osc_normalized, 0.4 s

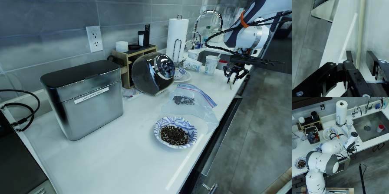R 546 -263 14, -1 0 -100, 76 65 0, 28. Camera 81 566 402, 75 -38 -54, -44 -90 1

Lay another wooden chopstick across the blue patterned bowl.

[-0.002, 0.001, 0.003, -0.005, -0.005, -0.007, 0.99]
